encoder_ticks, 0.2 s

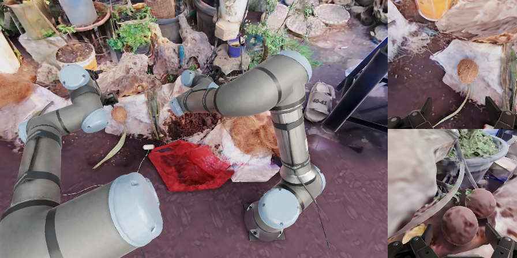R joints -54 -124 -100 -57 40 103, 671 -237 57, 34 -70 -63, -89 -46 3, 88. L joints -65 -68 -131 -48 88 4, 429 341 223, 37 13 -92, 34 -94 0, 87. Camera -176 -25 942, 56 -2 -83, -4 -100 -1
1432,641,906,1396,2503,3214,88,1311,1279,556,1498,3049,2097,87

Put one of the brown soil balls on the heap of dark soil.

1412,623,899,1444,2499,3183,88,1311,1279,556,1498,3049,2097,87
